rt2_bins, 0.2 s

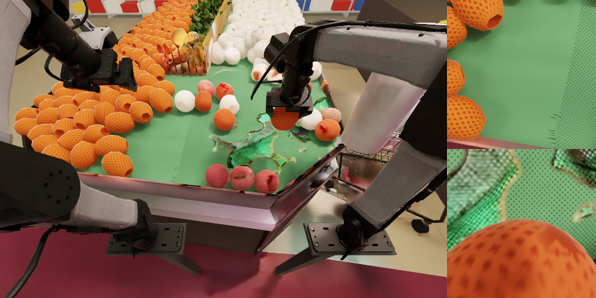R 323 -139 126, 23 -9 -97, -16 -99 6, 79. L 274 318 275, 47 1 -88, 0 -100 -1, 94. Camera -121 36 511, 63 4 -78, 1 -100 -4

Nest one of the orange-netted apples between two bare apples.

0 96 153 105 131 140 138 53 128 128 128 128 128 128 0
